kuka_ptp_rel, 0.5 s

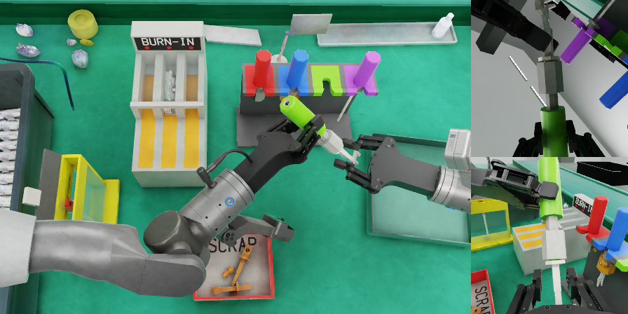R joints 10 67 -41 -93 53 -25 43, 398 -169 246, 39 91 -11, 92 -38 9, 29. L joints -69 35 112 -113 79 45 -18, 423 -100 313, 69 -73 0, 55 52 -65, 26. Camera 155 24 838, 38 -3 -93, -2 -100 2

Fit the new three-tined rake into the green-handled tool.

R: PTP_REL {A1 -1.85, A2 2.77, A3 0.55, A4 0.37, A5 2.31, A6 -2.63, A7 1.63}
R: GRIP(29.7)
L: GRIP(0.0)
